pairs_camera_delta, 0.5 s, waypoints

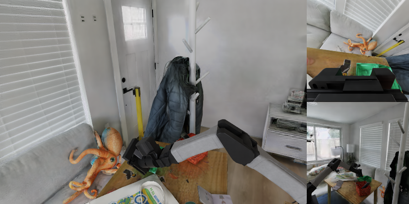R -66 307 864, -59 28 76, 40 -71 58, 30. Camera 623, -6 -93 -36

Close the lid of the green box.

position x=-10 y=+2 z=+6 rotation rx=+0.8 ry=-0.7 rz=+1.8
